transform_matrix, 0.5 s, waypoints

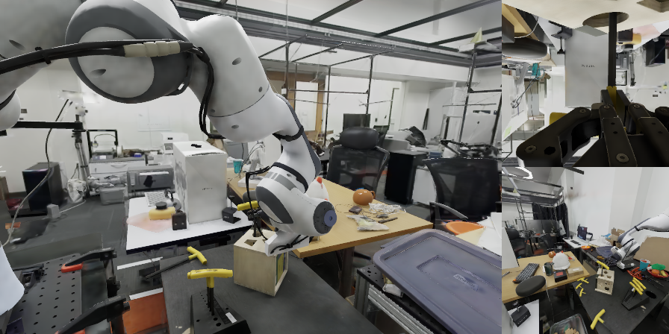R 644 73 224, 17 93 -32, -98 19 2, 11. Camera 183 -544 547, 57 80 -21, 82 -58 0
matrix: -0.075 -0.983 0.170 0.644 -0.308 0.185 0.933 0.073 -0.948 0.017 -0.317 0.224; gripper: 0.011

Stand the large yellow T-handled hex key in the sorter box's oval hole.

matrix: -0.066 -0.986 0.154 0.647 -0.338 0.167 0.926 0.072 -0.939 0.009 -0.344 0.173; gripper: 0.000
